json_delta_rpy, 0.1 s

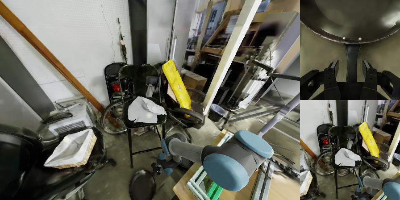R 377 143 44, -3 26 -96, 100 9 0, 47. Camera 82 478 1396, 65 -50 -57, -60 -80 2

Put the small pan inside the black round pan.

{"arm": {"position": {"x": -1.5, "y": -6.3, "z": 15.7}, "rotation": {"roll": -0.6, "pitch": -0.1, "yaw": -2.5}}}
